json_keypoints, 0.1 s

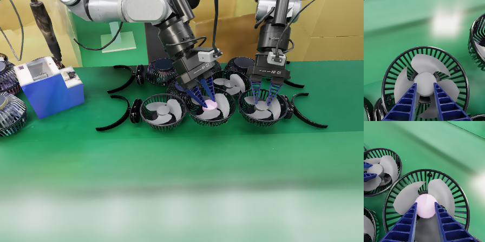R 438 105 112, 54 49 -69, 68 -74 0, 33. L 416 271 81, 70 -19 -69, -26 -97 0, 31. Camera 983 5 610, -69 3 -72, 4 100 0
{"right": {"points": [374.1, 46.2, 194.7, 420.3, 124.5, 112.0, 456.4, 85.3, 112.2]}, "left": {"points": [332.1, 293.1, 164.0, 408.9, 245.7, 80.8, 422.2, 295.4, 80.7]}}

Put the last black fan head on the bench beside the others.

{"right": {"points": [354.6, 57.3, 168.4, 401.7, 132.8, 85.3, 430.4, 103.8, 85.2]}, "left": {"points": [319.0, 294.1, 149.2, 397.0, 251.3, 66.1, 407.6, 290.7, 65.8]}}
